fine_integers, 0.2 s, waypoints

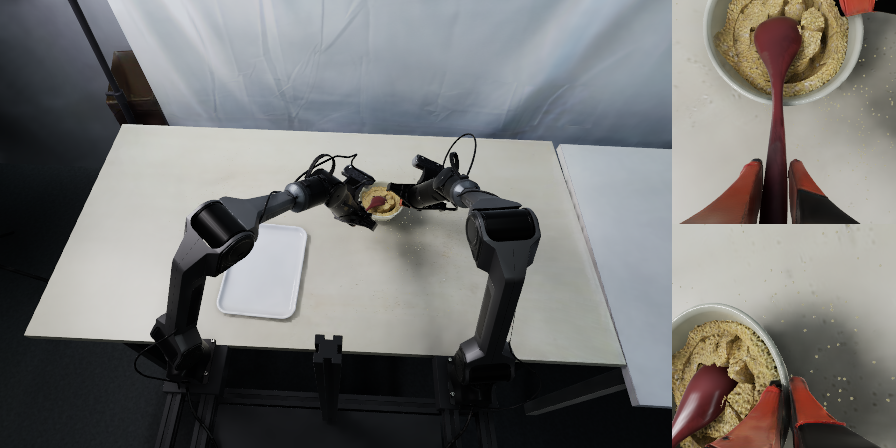R 445 -168 54, 39 33 -86, -5 -92 -38, 6. L 360 -38 88, 29 -29 -91, -58 -81 7, 13. Camera -195 -21 931, 53 3 -85, 7 -100 1
44533,-16794,5364,-27092,1796,-5355,556,36044,-3783,8826,27626,-8676,5505,1331

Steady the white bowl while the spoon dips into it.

44524,-16797,5358,-27097,1777,-5353,0,35584,-3351,10745,27467,-8598,5799,0
